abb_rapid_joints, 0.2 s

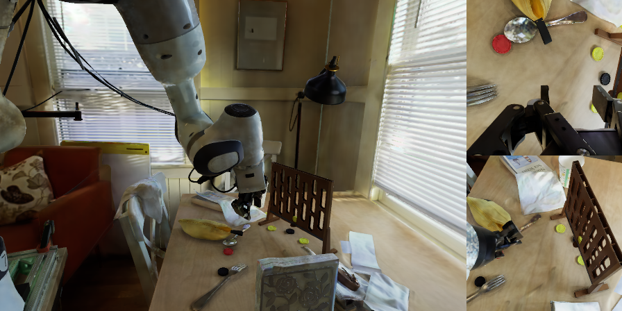R joints -37 32 43 -132 -4 175 65, 600 126 153, 30 36 -89, 82 38 43, 51. Camera 258 -513 488, 39 89 -23, 92 -39 2
MoveAbsJ [-37.1,32.5,43.0,-131.6,-3.5,174.8,64.8], vmax, fine, tool0;
g_MoveTo 50.6;

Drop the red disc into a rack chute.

MoveAbsJ [-44.8,37.9,48.9,-135.3,2.0,176.1,67.0], vmax, fine, tool0;
g_MoveTo 51.0;
